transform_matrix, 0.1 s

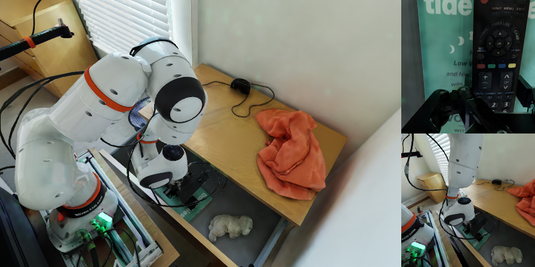R 280 -74 -178, 0 2 -100, -100 -8 -1, 52. Camera 72 -433 807, 40 43 -80, 74 -67 1
matrix: 0.076 -0.997 0.004 0.280 -0.997 -0.076 0.017 -0.074 -0.016 -0.005 -1.000 -0.178; gripper: 0.052

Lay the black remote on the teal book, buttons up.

matrix: 0.065 -0.998 -0.001 0.280 -0.998 -0.065 -0.003 -0.078 0.003 0.001 -1.000 -0.188; gripper: 0.011
